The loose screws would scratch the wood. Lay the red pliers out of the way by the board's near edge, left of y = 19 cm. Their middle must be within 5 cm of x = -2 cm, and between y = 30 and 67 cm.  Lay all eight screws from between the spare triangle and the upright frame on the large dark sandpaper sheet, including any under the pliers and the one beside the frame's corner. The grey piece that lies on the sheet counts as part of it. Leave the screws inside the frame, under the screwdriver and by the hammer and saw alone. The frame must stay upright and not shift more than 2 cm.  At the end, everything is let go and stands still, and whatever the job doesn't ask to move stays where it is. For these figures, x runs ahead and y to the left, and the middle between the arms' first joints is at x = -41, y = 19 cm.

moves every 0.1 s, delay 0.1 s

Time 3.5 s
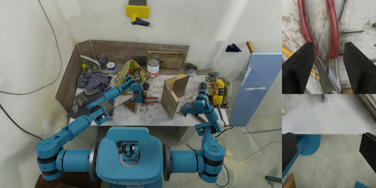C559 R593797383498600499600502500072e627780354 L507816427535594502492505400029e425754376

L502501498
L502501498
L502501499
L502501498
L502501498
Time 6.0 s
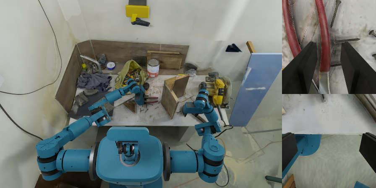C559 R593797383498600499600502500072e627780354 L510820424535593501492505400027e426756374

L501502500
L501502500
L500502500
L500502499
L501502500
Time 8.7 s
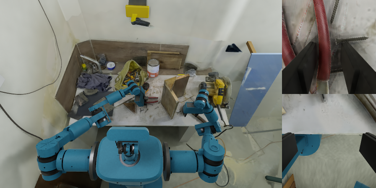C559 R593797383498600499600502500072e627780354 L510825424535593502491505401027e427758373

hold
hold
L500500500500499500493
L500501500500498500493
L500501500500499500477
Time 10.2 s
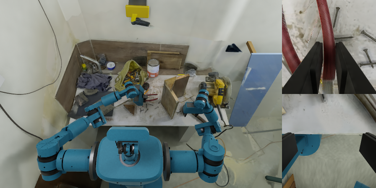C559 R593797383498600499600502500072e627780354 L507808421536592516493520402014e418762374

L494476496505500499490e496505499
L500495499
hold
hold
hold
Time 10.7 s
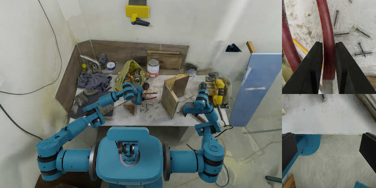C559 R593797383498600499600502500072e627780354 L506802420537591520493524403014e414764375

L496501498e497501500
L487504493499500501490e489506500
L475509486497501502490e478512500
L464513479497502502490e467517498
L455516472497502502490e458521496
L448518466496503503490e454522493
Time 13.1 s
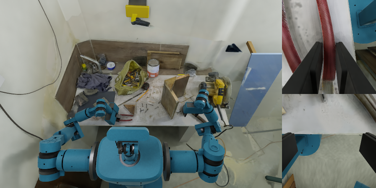C559 R593797383498600499600502500072e627780354 L456822383526596502481507402014e378789360

L497508496e513518485
L502504497
L501504500
L500503500500500500514
L499501499500500500512e505506494
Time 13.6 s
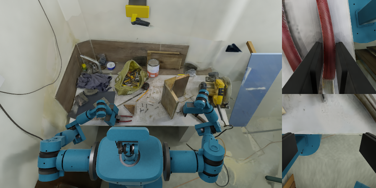C559 R593797383498600499600502500072e627780354 L455824382525597500481505402018e380793356

L500500499500500500507e505506495
L501500499
hold
hold
L500489500
L500476500
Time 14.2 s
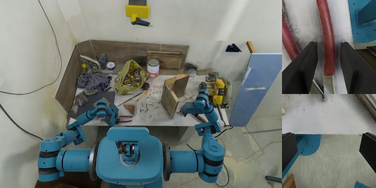C559 R593797383498600499600502500072e627780354 L455824381525597500481505402025e382794355

L507470501500500499491
L513469501500500499491e528491511
L509482501e522497504
L504495501
L500499500
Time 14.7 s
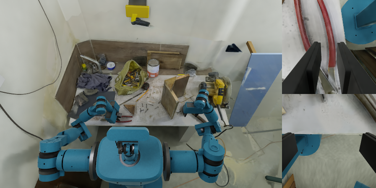C559 R593797383498600499600502500072e627780354 L459812382526596500481505402017e390790360

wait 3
L502501501500498500500e502500500
L505502506499492501500e506499501
L509504510498486501500e511499501
L514505514497480501500e516499501
L517506517497475502500e520498502
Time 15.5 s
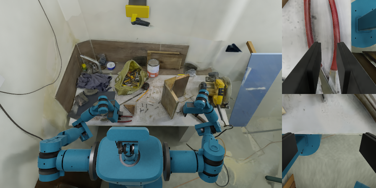C559 R593797383498600499600502500072e627780354 L462814386524597502502502400017e394790360

L518506519497472502500e522497502
L518506520498471502500e522497501
L518506519499472501500e522496501
L517506517499473501500e521496500
L515505516499475501500e521496500
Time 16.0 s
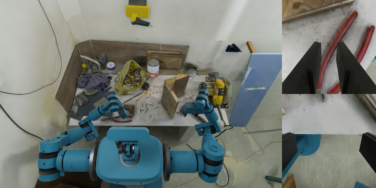C559 R593797383498600499600502500072e627780354 L470817395518598510550499413017e404789360

L513503513500479501500e518496500
L510502509501485500500e513497500
L506501506501492500500e507498500
L502500502500497500500e503499500
hold
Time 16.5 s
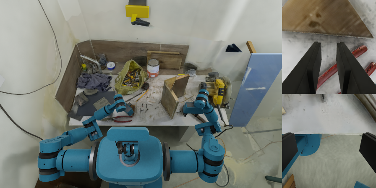C559 R593797383498600499600502500072e627780354 L475819400514598515573500431017e410788360

hold
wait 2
L500506501
L500512502
L500514503
L499512502
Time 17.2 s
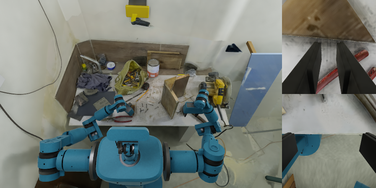C559 R593797383498600499600502500072e627780354 L475821401514598515573500431017e410788360

L499510500
L500506505
L500500500500500500500
L500500500
L499508492
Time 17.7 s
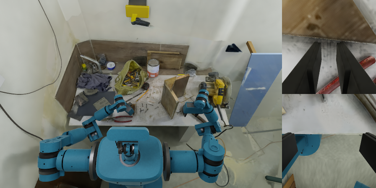C559 R593797383498600499600502500072e627780354 L476823403515597516573500432017e410789359

L499503494
L499507486
L499503491e499502498
hold
hold
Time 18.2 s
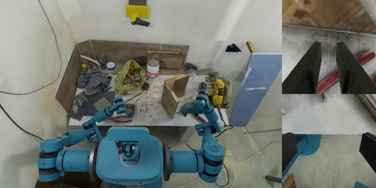C559 R593797383498600499600502500072e627780354 L475824400515598516573500432017e410790358

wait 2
L498477498
L496453496
L499467499
L501491501
hold
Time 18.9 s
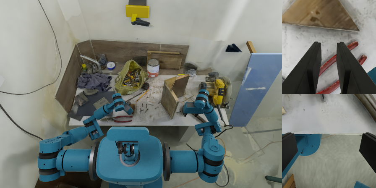C559 R593797383498600499600502500072e627780354 L474812400515598516573500431017e412786361

hold
L504501500e502499501
L513503503501502498500e504499500
L526505507502503495500e507499499
L538508510503503494500e510499498
L547509512504505492500e513498498
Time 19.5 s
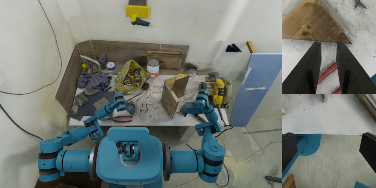C559 R593797383498600499600502500072e627780354 L484814403521596518571498429017e414785361

L552509513506506491500e513499497
L555509514507506491500e515499496
L557508513507507490500e516498496
L555507512508507490500e515498496
L552506511509507491500e514498496
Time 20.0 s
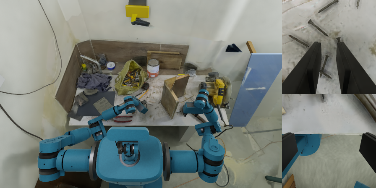C559 R593797383498600499600502500072e627780354 L514819410542587527560496420017e422784359

L548504509508507492500e514498496
L541502507507506493500e513498496
L533501505507505494500e510499496
L524501503505504496500e507499497
L514501501503502498500e504499499
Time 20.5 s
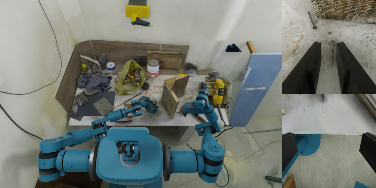C559 R593797383498600499600502500072e627780354 L535820414555577533551500414017e427783357

L505500500e501500500
hold
hold
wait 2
L500505500
L500510501
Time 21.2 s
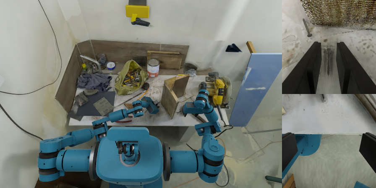C559 R593797383498600499600502500072e627780354 L536820414556576533551501414017e428784356

L500510501
L500508500e504507491
L500506500e504507491
L501504499
L500502499500500500483
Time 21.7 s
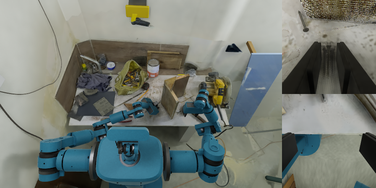C559 R593797383498600499600502500072e627780354 L536824414556576533551501414017e429786354

L500501499500500500483
L500501500500500500494
hold
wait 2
L492477496
L485453491
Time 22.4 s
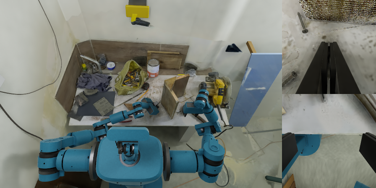C559 R593797383498600499600502500072e627780354 L535821413556576533550501414002e429785355

L484444491
L484445492
L491468496
L499491500
hold
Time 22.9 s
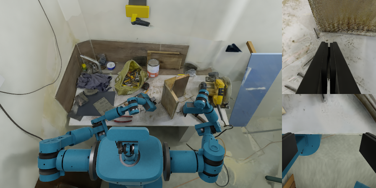C559 R593797383498600499600502500072e627780353 L529801410556576534550501414002e424782360

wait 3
L487506502499500502498e493503501
L453520507496502506498e474509504
L412533511493504512498e450515505
L379536509491506515498e432517505
L362529502492508515498e420514501
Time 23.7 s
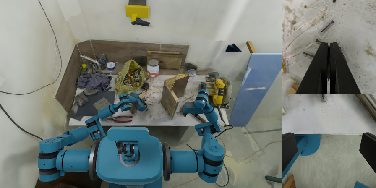C559 R593797383498600499600502500072e627780353 L495813412545587522544500410002e408786360

L359518494494510515498e417509497
L371507487495511513498e425502494
L398498486497510510498e441498493
L438497490498506506498e464497495
L477498496499502502498e486498498
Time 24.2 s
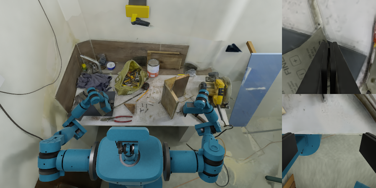C559 R593797383498600499600502500072e627780353 L439816407529595509528500404002e376789359

L495500500
L500500500
hold
hold
L500506500
L500512500
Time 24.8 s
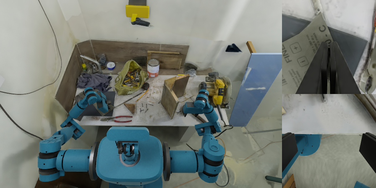C559 R593797383498600499600502500072e627780353 L436817406528596508526500404002e373789358

L500514500
L500513500
L499507499500500501514
L499502499500500501512
L500500500500500500505
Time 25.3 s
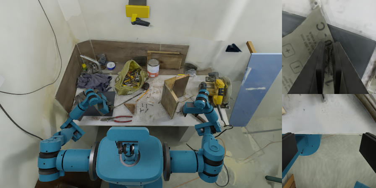C559 R593797383498600499600502500072e627780353 L436822406528596508526500404014e373791356

hold
hold
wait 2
L507478491500500500507
L514456482500500500507
L518448481
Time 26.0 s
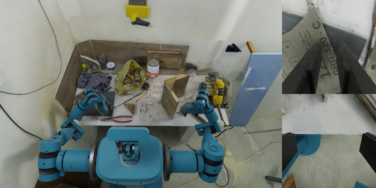C559 R593797383498600499600502500072e627780353 L438813402527596507527499404020e375789359

L517448481
L510469490
L504491499
hold
hold
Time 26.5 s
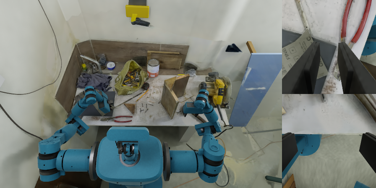C559 R593797383498600499600502500072e627780353 L443800398528596508527500404020e383784364

L505503502500498499500e502501499
L521509506500494498500e510504498
L541518511500488497500e522508496
L558525514500484495500e531510494
L570529515502482494500e537512491
L577528515504481493500e541511489
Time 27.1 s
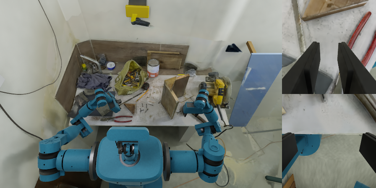C559 R593797383498600499600502500072e627780353 L466810405532593517550499413020e394787362

L581525511506483492500e543510487
L581519507508487491500e542508486
L576511502510490491500e539506486
L566504497509493491500e533504487
L551500495507496492500e526502489
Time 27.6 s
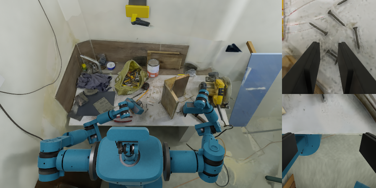C559 R593797383498600499600502500072e627780353 L507818409540582540570501428020e413791356

L531499496504498496500e516501493
L512500497e507500497
L502500499
L500500500
hold
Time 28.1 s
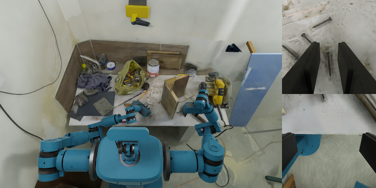C559 R593797383498600499600502500072e627780353 L515817408543579543571501429020e419792353

hold
L500506500
L499512500
L499514500e504514482
L499511500e508515480
L501508498
L500507499
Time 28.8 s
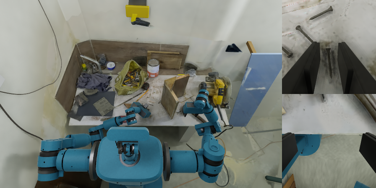C559 R593797383498600499600502500072e627780353 L514823408542579543571501430020e420796348

L500506500
L500505500e505507488
L500502500500501500479e506506489
L501501498500500499479
L500500500500500500491
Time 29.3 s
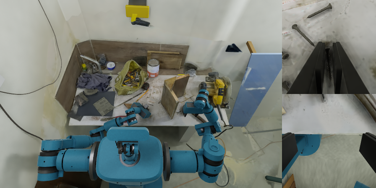C559 R593797383498600499600502500072e627780353 L515824408543579544571501429005e422798345

hold
hold
hold
L496483500
L491465500
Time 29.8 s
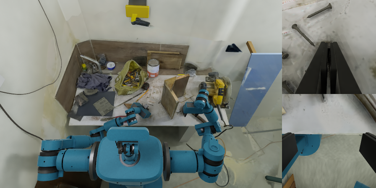C559 R593797383498600499600502500072e627780353 L514823407542580543571500429002e422797346

L491458501
L491458501
L495475501
L500493501
hold
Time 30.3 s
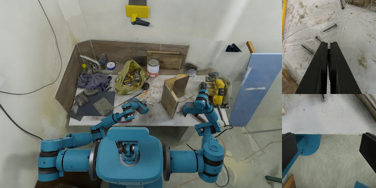C559 R593797383498600499600502500072e627780353 L510807408543579544571501429002e421793351

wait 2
L490504502499499501498e493502501
L462515509496496503498e475505506
L428526517492493505498e452507511
L402527521490490507498e434505513
L387521521490488508498e425500513
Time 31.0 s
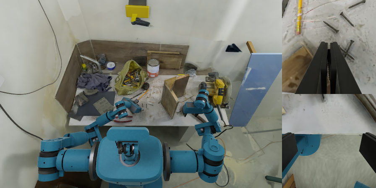C559 R593797383498600499600502500072e627780353 L489815412536585539575498434002e409794353

L384510517492489507498e422494510
L393500512494490506498e427490506
L414494507496491506498e443488503
L447493504498495504498e465490502
L480497502e486496500
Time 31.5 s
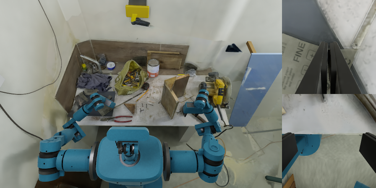C559 R593797383498600499600502500072e627780353 L435817418518593532587500450002e375791357

L496499501
hold
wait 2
L501506500
L500512500
L500515499
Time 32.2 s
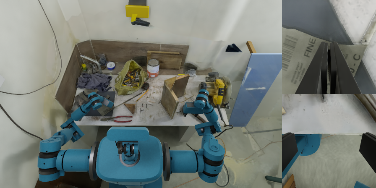C559 R593797383498600499600502500072e627780353 L435819419519593532586500450002e373791356

L500513499
L499507499500500500514
L499502500500500500512
L500500500500500500506
hold
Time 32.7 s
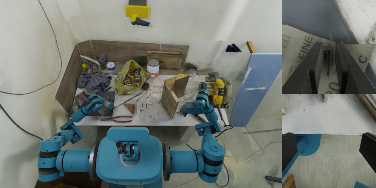C559 R593797383498600499600502500072e627780353 L435822418518593532586500450014e373792355

hold
hold
L505482493
L511465486
L515458485
L514458485
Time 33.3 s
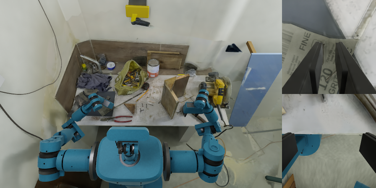C559 R593797383498600499600502500072e627780353 L437811414518593532587501450014e376790358

L508475492
L503493499
hold
hold
L503501500500501500500e502500501
L510502502499504500500e505498502
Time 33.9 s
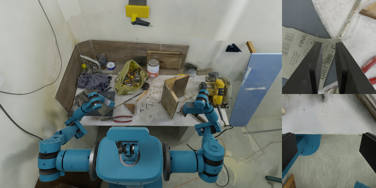C559 R593797383498600499600502500072e627780353 L440805412518593533586501450014e381787362

L519505504498508500500e509496505
L527507506498512500500e513495506
L535509507498516500500e517493508
L542509508497519499500e521490509
L547510507497520498500e524489510
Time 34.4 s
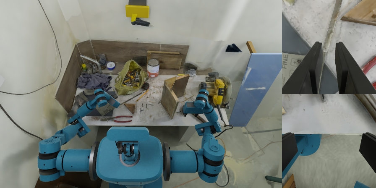C559 R593797383498600499600502500072e627780353 L456810414526594522570498428014e388784365

L551510507498521497500e526487510
L554509506498522496500e528485511
L556508505498523495500e530483510
L556507504499522494500e530482509
L555506502500520493500e530481508
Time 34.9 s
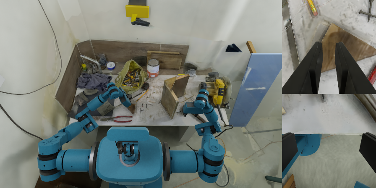C559 R593797383498600499600502500072e627780353 L485815418540592505533490406014e402776370

L553504502501519492500e529481507
L550503502502518492500e529480506
L546502502503516492500e528480504
L542501502503514492500e526481503
L537501502503511493500e524481502
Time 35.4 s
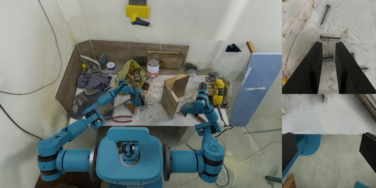C559 R593797383498600499600502500072e627780353 L511817418553584493499492400014e416767373

L532500502504509494500e521483501
L526500502504507494500e517486500
L520500501503505496500e514488500
L514501501502504497500e512490500
L509500501501503498500e508494500
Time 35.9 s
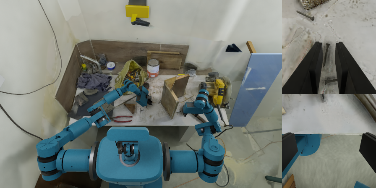C559 R593797383498600499600502500072e627780353 L524818419560579491486499401014e425760373

L503500501e503497500
hold
hold
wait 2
L501506500500500500506
L503512500500500500506
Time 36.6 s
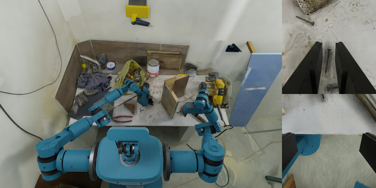C559 R593797383498600499600502500072e627780353 L525818420560579490485500401016e427758373

L503513500
L501510500
L501507500
L500507500
L499506501
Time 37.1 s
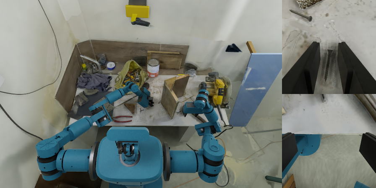C559 R593797383498600499600502500072e627780353 L526824420560579490485499401020e428756373

L500504500
L500502500500500500480
L500501500500500500480
L500500500500500500491
hold
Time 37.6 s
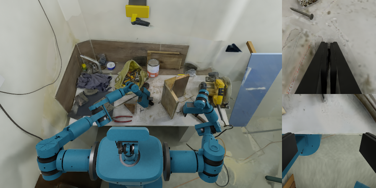C559 R593797383498600499600502500072e627780353 L526824420561579491485500401002e426756374

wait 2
L495485495
L491469489
L487466489
L488466489
L488465488e483504503
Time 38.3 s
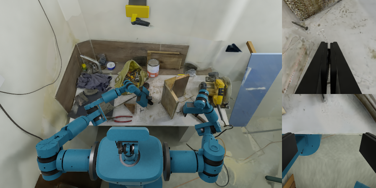C559 R593797383498600499600502500072e627780353 L523810414561579490485499401002e418758376

L488464488e487503502
L494479494
L498495500
hold
hold
